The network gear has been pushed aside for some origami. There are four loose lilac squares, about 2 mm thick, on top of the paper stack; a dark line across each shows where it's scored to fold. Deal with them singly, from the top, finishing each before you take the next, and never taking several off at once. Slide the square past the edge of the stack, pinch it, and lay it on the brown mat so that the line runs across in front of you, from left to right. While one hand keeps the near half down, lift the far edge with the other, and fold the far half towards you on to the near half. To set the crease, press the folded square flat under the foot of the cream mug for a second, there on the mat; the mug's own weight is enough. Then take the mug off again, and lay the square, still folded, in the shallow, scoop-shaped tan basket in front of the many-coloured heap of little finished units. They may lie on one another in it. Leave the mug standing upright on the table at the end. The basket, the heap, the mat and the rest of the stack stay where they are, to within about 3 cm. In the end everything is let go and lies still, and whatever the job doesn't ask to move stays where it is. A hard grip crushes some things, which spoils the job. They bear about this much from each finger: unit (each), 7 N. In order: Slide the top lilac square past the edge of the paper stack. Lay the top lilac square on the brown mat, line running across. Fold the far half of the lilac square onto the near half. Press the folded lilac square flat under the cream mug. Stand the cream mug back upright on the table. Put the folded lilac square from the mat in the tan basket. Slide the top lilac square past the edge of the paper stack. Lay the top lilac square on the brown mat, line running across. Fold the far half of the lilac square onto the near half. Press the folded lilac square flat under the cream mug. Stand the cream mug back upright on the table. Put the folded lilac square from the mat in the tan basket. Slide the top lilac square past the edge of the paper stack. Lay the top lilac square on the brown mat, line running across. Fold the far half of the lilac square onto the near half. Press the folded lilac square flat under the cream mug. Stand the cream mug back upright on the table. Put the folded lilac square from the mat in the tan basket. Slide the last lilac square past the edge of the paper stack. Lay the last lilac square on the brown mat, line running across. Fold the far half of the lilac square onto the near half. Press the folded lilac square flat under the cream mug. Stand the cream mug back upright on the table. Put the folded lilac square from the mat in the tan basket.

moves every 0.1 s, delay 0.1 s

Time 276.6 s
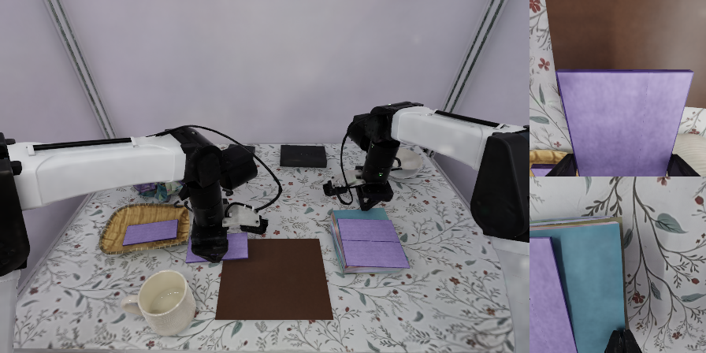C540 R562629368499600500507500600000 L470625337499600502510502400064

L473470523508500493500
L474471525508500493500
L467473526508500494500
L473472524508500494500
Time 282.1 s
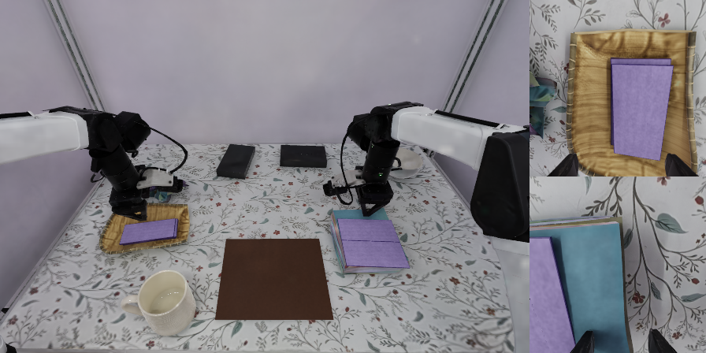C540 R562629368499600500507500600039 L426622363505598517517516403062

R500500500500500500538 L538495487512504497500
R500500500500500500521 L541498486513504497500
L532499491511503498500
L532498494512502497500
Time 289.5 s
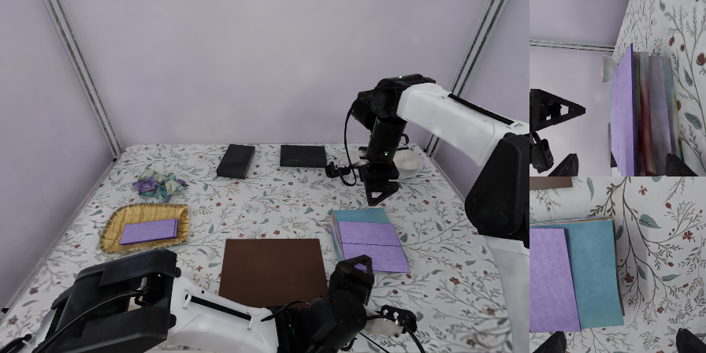C540 R561616370498600502507499600079 L549626323562517576499598479061

R502503501 L507505513
R502503501 L507505512
R501502501 L505505510500501502495
L503505508500501502495
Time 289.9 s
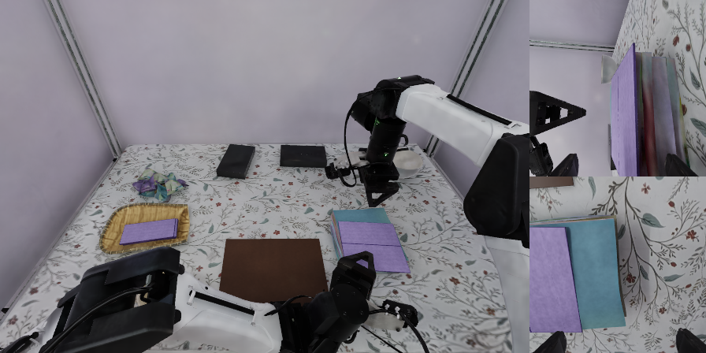C540 R562617369499600500507500600079 L550626326562517576498598479061

R500498502 L502505507500501502495
R500498501 L502505507499501502495
L502505507499500502495
L501505507499500502495
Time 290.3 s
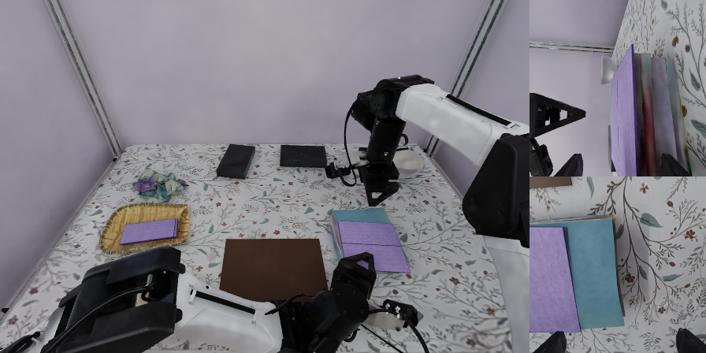C540 R562617370499600501507500600079 L551626326563517576497598480054

L501503506499500501495
L500503504500500501495
L501501501500500500495
L501500499500500500495
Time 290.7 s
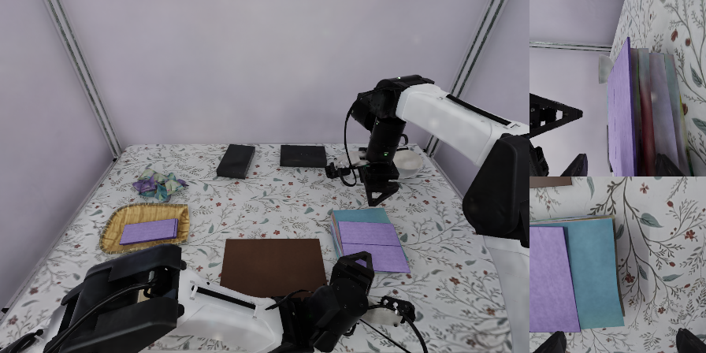C540 R562617370499600501507500600079 L551627328562519576496598479047

L501499498500500500495
L500499499500500500495
L501498498
L500498499
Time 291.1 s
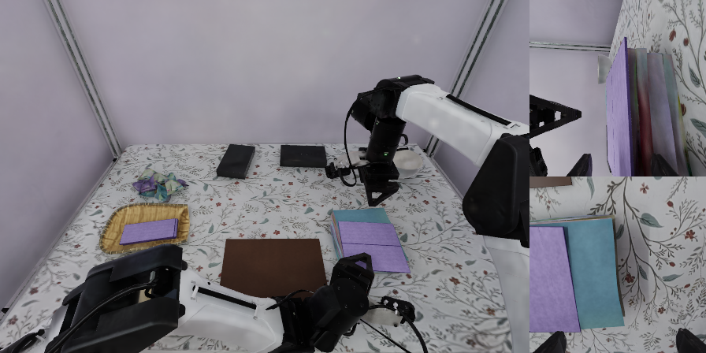C540 R562617370499600500507500600079 L551628328562519576496598479040

L500498499
hold
hold
L500499499500500499495
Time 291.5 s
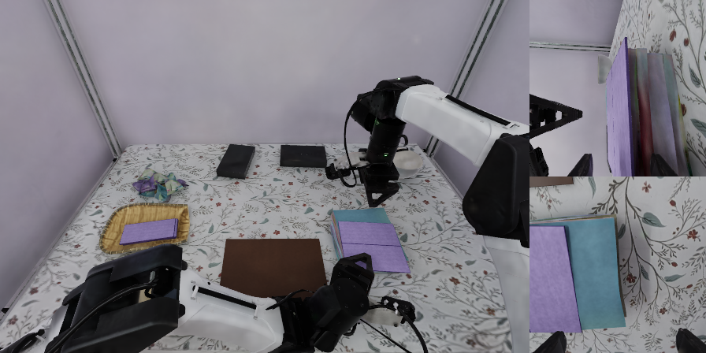C540 R562617370499600500507500600079 L551628328562519576496598479040

L500499499500500499495
L500499499500500499495
L500499499500500499495
L500499499500500499495
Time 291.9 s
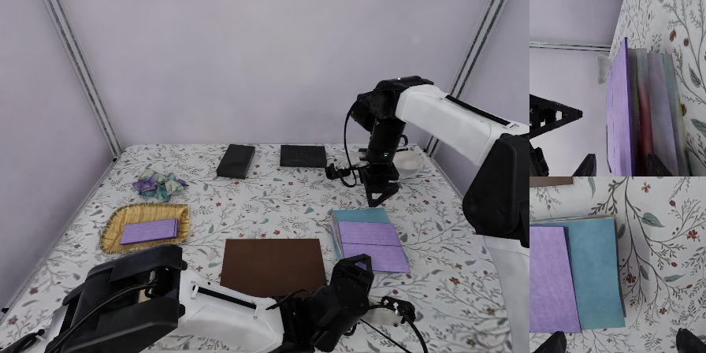C540 R562617370499600500507500600079 L551628328562519576496598479034

L500499500500500499495
L500499500500500499495
L500499500500500499495
L500499500500500499495
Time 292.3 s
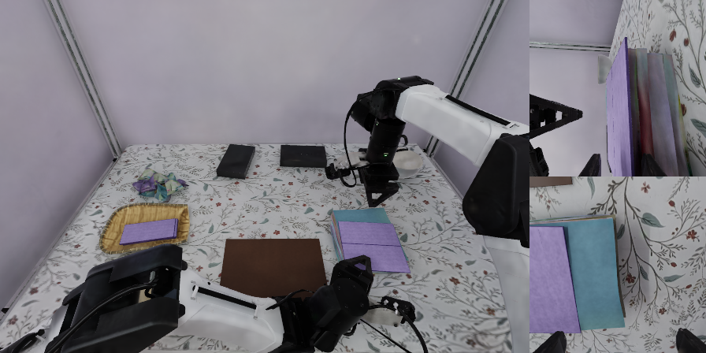C540 R562617370499600500507500600079 L551628328562519576496598479027

L500499500500500499495
L500499500500500499495
L500500500500500500495
L500500500500500500495
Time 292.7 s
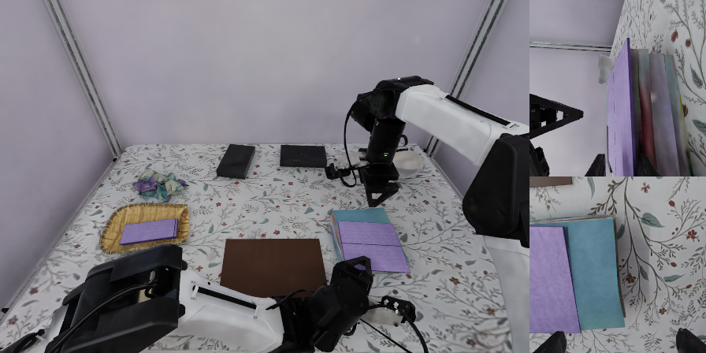C540 R562617370499600500507500600079 L551627328562519576496598479020

L500501500500500500495
hold
hold
hold
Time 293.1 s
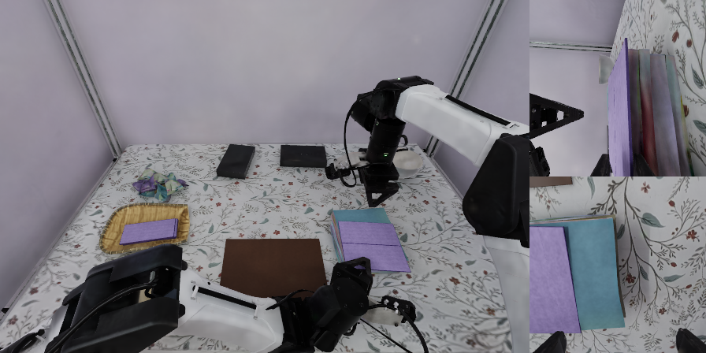C540 R562617370499600500507500600079 L551627328562518576497598479015

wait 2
L500501500500500500495
L500501500500500500495
L500501500500500500495
L500501500500500501495
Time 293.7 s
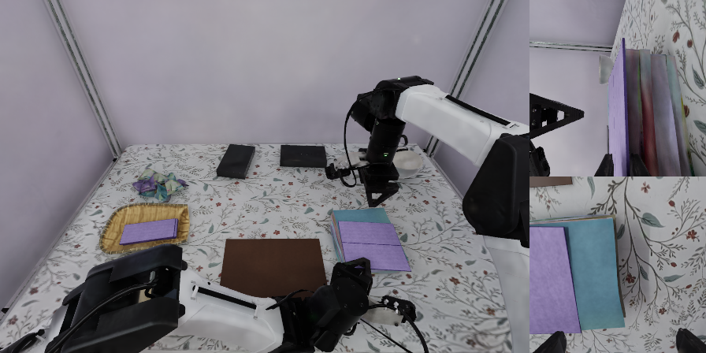C540 R562617370499600500507500600079 L551627328562518576497598479010

L500501500500500501495
L500501500500500501495
hold
hold
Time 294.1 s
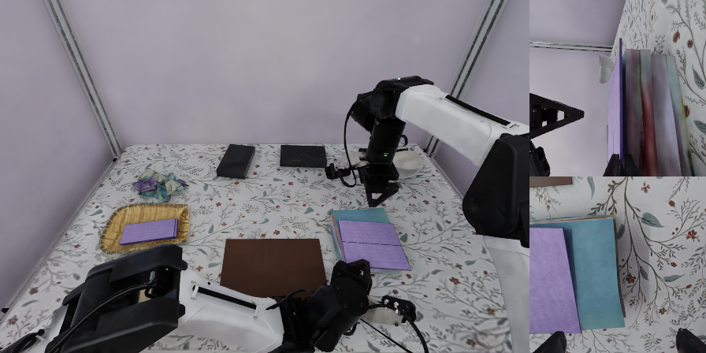C540 R562617370499600500507500600079 L551627328562518576497598479001

hold
hold
L500501500500500501509
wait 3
R500499500500500500495 L497491499
R500499500500500500495 L494481497
R500499500500500500495 L490467495
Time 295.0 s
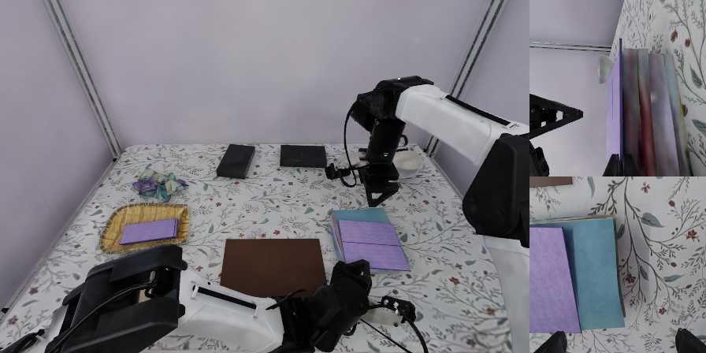C540 R562617370499600500507500600076 L551628328562519576496598479001

R500499500500500500495 L485452493
R500499500500500500495 L486453495
R500499500500500500495 L478452495499500497500
R500499500500500500495 L468459496499499497500
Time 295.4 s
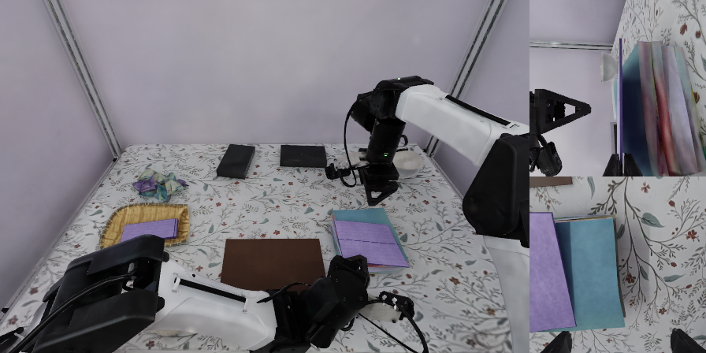C540 R562617370499600500507500600070 L548621327562520576494598479001

R500499500500500500495 L462469496
R493499494502503504495 L458472498498498497500
R486499488503505508495 L456473501497497495500
R479498483505508511495 L452478502497497495500
